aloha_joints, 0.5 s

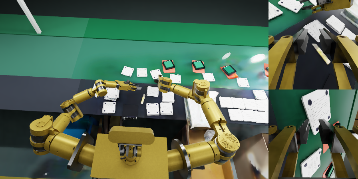R joints -16 81 -9 -46 33 53 -7, 739 -219 23, 76 -3 -65, 65 -3 76, 20. L joints 34 78 -32 -76 -52 48 -21, 563 -24 117, 33 -75 -58, -75 -58 32, 24. Camera -155 -5 1277, 51 1 -86, 5 -100 2
[0.595, 1.361, -0.565, -1.318, -0.909, 0.842, -0.367, 0.26, -0.279, 1.410, -0.155, -0.806, 0.577, 0.933, -0.128, 0.22]

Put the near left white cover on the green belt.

[0.590, 1.366, -0.562, -1.310, -0.920, 0.840, -0.353, 0.26, -0.104, 1.312, -0.196, -1.226, 0.649, 1.214, -0.011, 0.00]
